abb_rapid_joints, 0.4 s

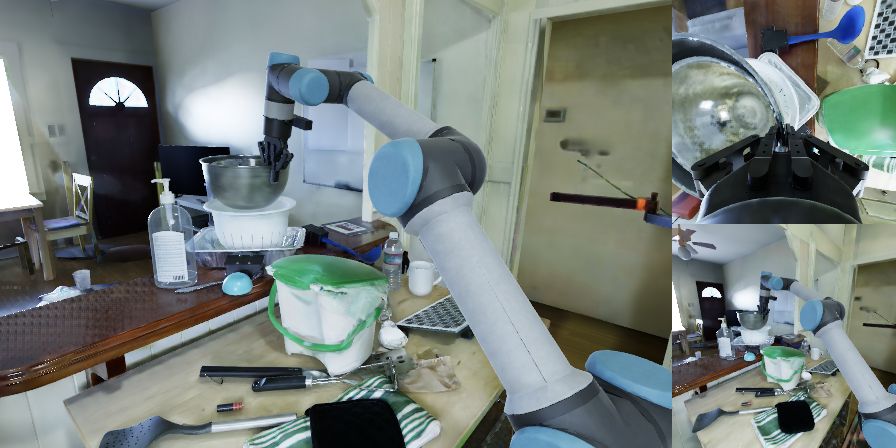R joints -193 -45 21 -79 -88 80, 822 -37 258, 22 -1 -98, -97 5 -22, 11. Camera 1 613 405, 65 -72 -26, -74 -67 1
MoveAbsJ [-192.7,-45.3,21.3,-78.7,-87.7,80.3], vmax, fine, tool0;
g_MoveTo 10.9;

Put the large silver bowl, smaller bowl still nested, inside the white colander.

MoveAbsJ [-192.9,-47.9,30.6,-84.7,-87.8,80.1], vmax, fine, tool0;
g_MoveTo 0.0;
